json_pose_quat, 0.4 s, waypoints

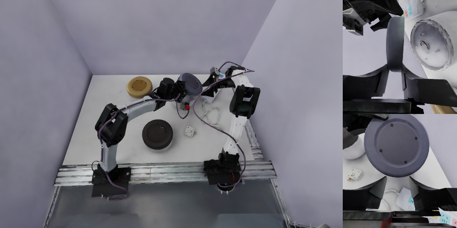R 460 -260 135, 18 94 -27, 98 -19 0, 69. L 446 -119 199, 51 -77 -38, -1 44 -90, 36. Camera -135 6 857, 51 -5 -86, -8 -100 2
{"right": {"position": [0.460, -0.260, 0.135], "rotation": [0.385, -0.615, -0.509, -0.464], "gripper": 0.069}, "left": {"position": [0.446, -0.119, 0.199], "rotation": [0.222, -0.146, 0.818, -0.510], "gripper": 0.036}}

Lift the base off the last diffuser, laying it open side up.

{"right": {"position": [0.447, -0.266, 0.160], "rotation": [0.342, -0.660, -0.510, -0.433]}, "left": {"position": [0.414, -0.063, 0.252], "rotation": [0.117, -0.259, 0.776, -0.563], "gripper": 0.000}}
